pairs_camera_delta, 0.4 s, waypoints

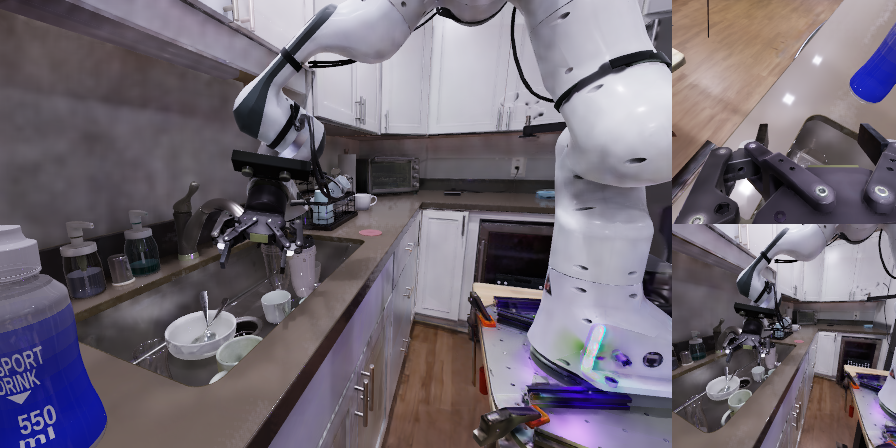R -132 73 448, 0 76 -64, -98 -12 -14, 88. Camera 293, -1 -97 -23

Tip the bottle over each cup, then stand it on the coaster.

position x=-96 y=+41 z=-79 rotation rx=-28.6 ry=+15.3 rz=-1.8 grip=+1
